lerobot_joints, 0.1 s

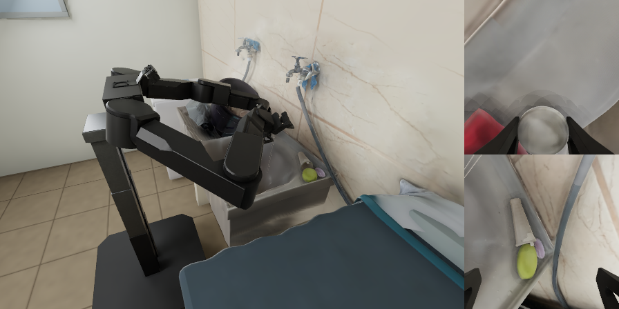R joints -74 51 77 -109 -36 -2 59, 532 -196 418, 82 12 -56, 55 -45 70, 99. L joints 75 -9 -87 31 72 -18 -59, 666 96 232, 26 -14 -95, -68 -73 -8, 40. Camera 56 -855 855, 31 77 -56, 93 -37 0
{"right_j1.pos": -73.9, "right_j2.pos": 51.0, "right_j3.pos": 77.0, "right_j4.pos": -109.2, "right_j5.pos": -35.6, "right_j6.pos": -1.6, "right_j7.pos": 59.2, "right_grip.pos": 99, "left_j1.pos": 74.8, "left_j2.pos": -8.7, "left_j3.pos": -86.8, "left_j4.pos": 31.3, "left_j5.pos": 72.4, "left_j6.pos": -18.4, "left_j7.pos": -58.9, "left_grip.pos": 40}

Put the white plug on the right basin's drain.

{"right_j1.pos": -73.9, "right_j2.pos": 51.0, "right_j3.pos": 77.0, "right_j4.pos": -109.2, "right_j5.pos": -35.6, "right_j6.pos": -1.6, "right_j7.pos": 59.2, "right_grip.pos": 99, "left_j1.pos": 76.7, "left_j2.pos": -15.0, "left_j3.pos": -85.4, "left_j4.pos": 49.2, "left_j5.pos": 74.4, "left_j6.pos": -8.8, "left_j7.pos": -63.8, "left_grip.pos": 35}
